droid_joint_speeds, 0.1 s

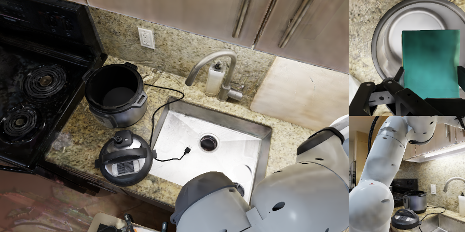R joints -17 20 -36 -100 13 116 -58, 420 -478 360, 0 0 -100, -4 100 0, 67. Camera 142 -7 1114, 44 11 -89, 26 -97 0

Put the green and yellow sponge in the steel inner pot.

[-0.01, 0.09, 0.01, -0.11, 0.07, 0.18, -0.06, 0.68]
